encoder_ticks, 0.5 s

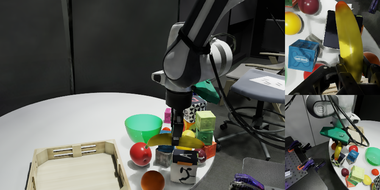R joints 1 7 -25 -151 9 160 -48, 400 -189 147, 5 -2 -100, -30 95 -4, 34. Camera 234 547 570, 32 -88 -35, -94 -34 0
2062,2126,1763,330,2147,3869,1497,34

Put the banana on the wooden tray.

2108,2215,1789,459,2118,3834,1560,0
